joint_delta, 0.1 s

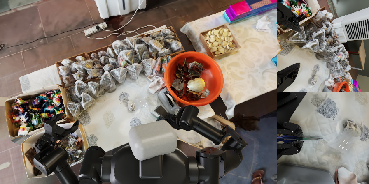R joints -22 -47 52 -126 -62 70 -22, 291 -92 28, 24 31 -92, 79 -61 0, 12. L joints 33 7 60 -141 0 44 -76, 265 446 239, 76 -28 -59, -36 -93 -2, 92. Camera 65 37 1381, 30 1 -96, 1 -100 -1

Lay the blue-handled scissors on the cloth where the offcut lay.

R498499468476458527474488
